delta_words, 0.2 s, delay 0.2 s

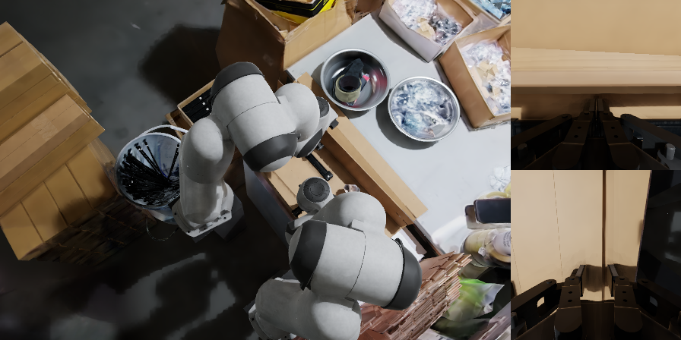R 181 1250 216, 6 100 5, -77 8 -64, 26. L 194 1248 449, 6 100 4, 64 -1 -77, 1. Camera 1249, 0 96 26, 100 0 0

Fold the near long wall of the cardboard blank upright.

R right 1 down 1 away 1 tipaway 0 open 1 L left 4 down 7 near 2 tipleft 1 close 1
